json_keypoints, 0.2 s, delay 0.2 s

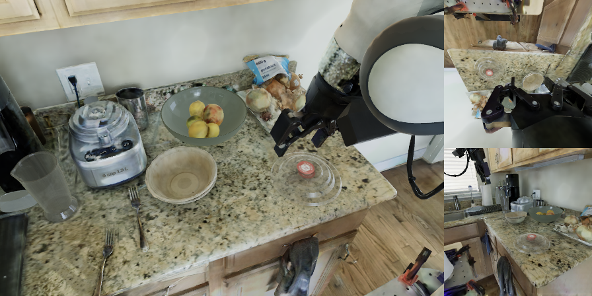R 324 151 351, 23 13 -97, 2 99 13, 80. Camera 19 450 741, 65 -31 -69, -43 -90 0
{"arm": {"points": [297.1, 135.3, 466.4, 323.5, 101.1, 343.9, 325.1, 199.9, 357.2]}}

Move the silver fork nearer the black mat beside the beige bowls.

{"arm": {"points": [315.1, 199.4, 430.2, 336.8, 165.4, 307.9, 344.8, 258.3, 319.5]}}
